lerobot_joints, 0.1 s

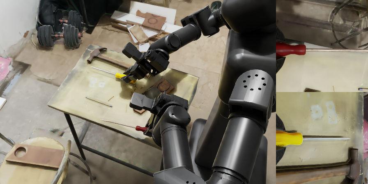R joints -34 -24 57 -108 -91 27 -83, 468 -37 29, 63 -5 -78, -8 -100 0, 26. L joints -76 80 -102 -148 130 11 74, 284 215 68, 31 1 -95, 4 -100 0, 25. Camera 178 687 1023, 17 -54 -82, -95 -30 0
{"right_j1.pos": -34.1, "right_j2.pos": -23.9, "right_j3.pos": 56.8, "right_j4.pos": -108.0, "right_j5.pos": -91.4, "right_j6.pos": 27.0, "right_j7.pos": -83.4, "right_grip.pos": 28, "left_j1.pos": -75.8, "left_j2.pos": 79.7, "left_j3.pos": -101.9, "left_j4.pos": -148.1, "left_j5.pos": 130.5, "left_j6.pos": 11.1, "left_j7.pos": 74.0, "left_grip.pos": 26}

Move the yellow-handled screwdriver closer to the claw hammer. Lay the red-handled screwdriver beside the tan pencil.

{"right_j1.pos": -33.6, "right_j2.pos": -23.9, "right_j3.pos": 57.2, "right_j4.pos": -107.4, "right_j5.pos": -90.7, "right_j6.pos": 26.6, "right_j7.pos": -82.8, "right_grip.pos": 0, "left_j1.pos": -75.8, "left_j2.pos": 79.7, "left_j3.pos": -101.9, "left_j4.pos": -148.1, "left_j5.pos": 130.5, "left_j6.pos": 11.1, "left_j7.pos": 74.0, "left_grip.pos": 0}
